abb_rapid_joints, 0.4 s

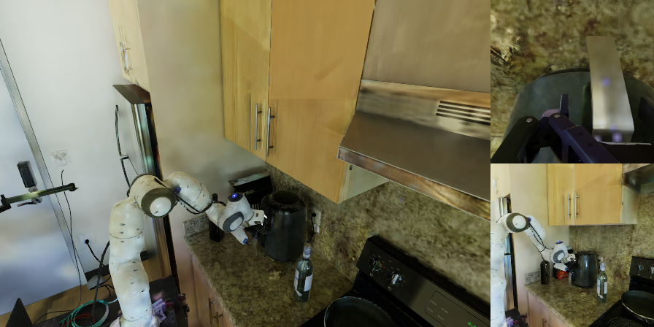R joints 9 9 0 -132 -4 165 4, 620 94 127, 39 4 -92, -12 99 -1, 70. Camera 78 -812 1056, 41 81 -42, 89 -46 0
MoveAbsJ [8.7,9.4,-0.3,-131.7,-3.8,165.1,3.8], vmax, fine, tool0;
g_MoveTo 70.0;

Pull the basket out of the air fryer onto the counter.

MoveAbsJ [8.8,9.6,-0.4,-131.6,-3.9,165.2,4.2], vmax, fine, tool0;
g_MoveTo 66.2;
